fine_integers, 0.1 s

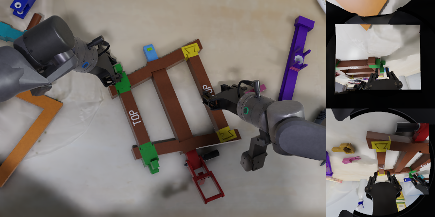R 415 -64 68, 46 19 -87, -38 92 0, 39. L 457 162 53, 18 -45 -87, 92 40 -2, 29. Camera 178 198 848, 24 -18 -96, 1 -98 18
41500,-6426,6821,-5095,25747,1400,3940,45678,16191,5327,14780,22602,-4068,2878

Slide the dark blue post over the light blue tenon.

41509,-6440,6822,-5103,25752,1390,4060,46363,17808,8781,14297,22775,-3893,2958
